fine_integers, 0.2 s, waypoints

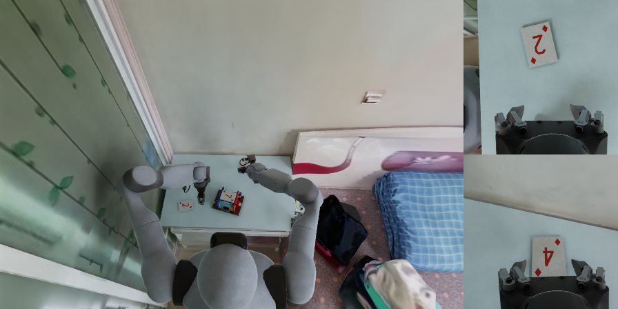R 728 -61 30, 58 18 -80, 29 -96 0, 76. L 486 184 76, -1 4 -100, 100 2 -1, 76. Camera -103 -24 1396, 56 3 -83, 3 -100 -2
72757,-6109,3005,-28606,-4214,-9605,7566,48604,18390,7617,-21768,-22222,-305,7567

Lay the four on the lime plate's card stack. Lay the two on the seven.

72744,-6110,2986,-28607,-4202,-9617,7606,48060,21126,6469,-21036,-22588,-520,7616
